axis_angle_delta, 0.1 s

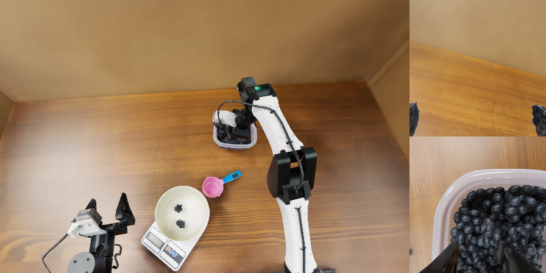R 483 -122 84, -1 34 -94, 99 -13 -6, 29. L 246 258 195, 100 3 -8, 5 -97 25, 88. Camera 71 -4 865, 47 -2 -88, -7 -100 -1

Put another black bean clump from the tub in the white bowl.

right position: -0.2 0.8 -1.2; rotation: -0.32 -0.55 0.77 0.6; gripper: 2.8
left position: 0.0 0.0 0.0; rotation: 0.00 -0.94 -0.33 0.1
